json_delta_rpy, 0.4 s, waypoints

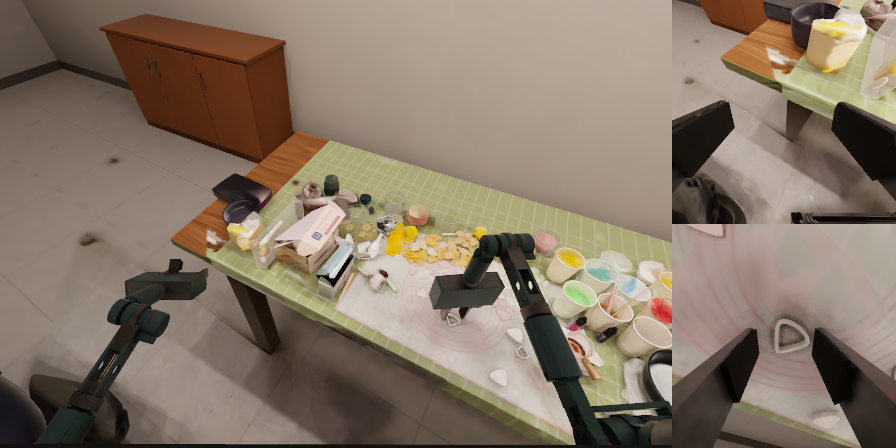R 520 -313 35, -1 -1 -100, 8 -100 1, 44. L 608 404 93, 76 0 -65, 0 -100 -1, 80. Base. Camera 105 0 824, 69 0 -73, 0 -100 0

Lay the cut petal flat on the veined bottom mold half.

{"right": {"position": {"x": 68.6, "y": 61.1, "z": -9.4}, "rotation": {"roll": 0.0, "pitch": -0.3, "yaw": 1.0}, "grip": 0.54}, "left": {"rotation": {"roll": 0.1, "pitch": 0.0, "yaw": 0.0}, "grip": 0.99}}
